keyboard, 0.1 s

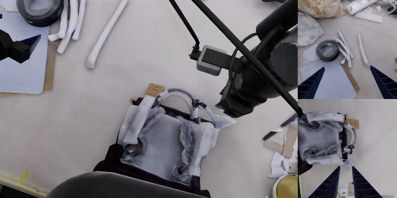R 149 684 223, -33 94 5, 38 9 92, 29. L -283 667 382, 40 60 69, 87 -2 -49, 103. Camera 872, 0 95 31, 100 0 0

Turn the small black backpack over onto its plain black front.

esc
